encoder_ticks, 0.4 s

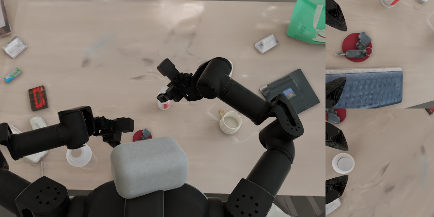R joints -71 -38 68 -102 -89 68 -19, 495 -36 168, 32 39 -86, 78 -63 1, 54. L joints -59 63 -84 -131 35 48 -29, 307 95 72, 0 -50 -87, -100 0 0, 92. Camera 11 -37 1274, 34 0 -94, 2 -100 0
1243,1621,2820,891,1037,2820,1836,54,1380,2768,1091,560,2450,2592,1718,92

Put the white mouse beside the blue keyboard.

1219,1587,2791,853,950,2861,1787,92,1380,2768,1091,560,2450,2592,1718,92
